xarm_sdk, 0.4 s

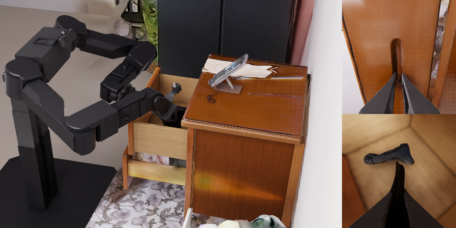R 631 -51 362, 33 51 -79, 83 -55 0, 16. L 495 25 355, 97 -21 -14, -13 4 -99, 14. Base. Camera 1025 -1737 1509, -19 81 -55, 97 23 0
right.set_servo_cartesian([631.1, -51.4, 362.2, -179.6, -37.6, 56.4])
right.set_gripper_position(137)
left.set_servo_cartesian([495.3, 24.6, 354.5, -97.9, 0.8, -102.2])
left.set_gripper_position(121)
base.move(0.0, 0.0, 0.0)

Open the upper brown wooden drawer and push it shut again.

right.set_servo_cartesian([630.8, -50.1, 360.4, -180.0, -37.6, 56.6])
right.set_gripper_position(0)
left.set_servo_cartesian([494.1, 21.8, 355.7, -97.9, 0.7, -102.7])
left.set_gripper_position(217)
